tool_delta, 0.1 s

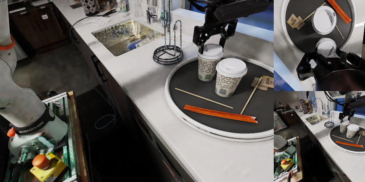R 231 324 527, 0 100 0, -98 0 -22, 75. Camera 473, -11 68 73, 99 16 0

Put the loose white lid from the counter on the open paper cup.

R500500500500500500462
